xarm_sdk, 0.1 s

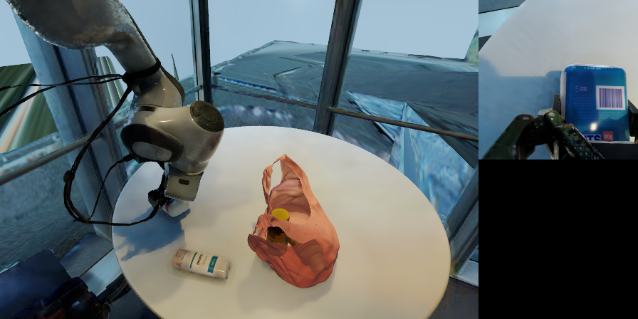R 470 131 28, 0 50 -87, 100 0 0, 59. Camera 163 -389 525, 64 56 -53, 67 -75 1
arm.set_servo_cartesian([469.7, 131.1, 28.4, -179.8, -29.7, 90.2])
arm.set_gripper_position(575)

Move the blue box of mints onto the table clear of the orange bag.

arm.set_servo_cartesian([470.9, 130.8, 18.9, -180.1, -29.5, 90.3])
arm.set_gripper_position(181)
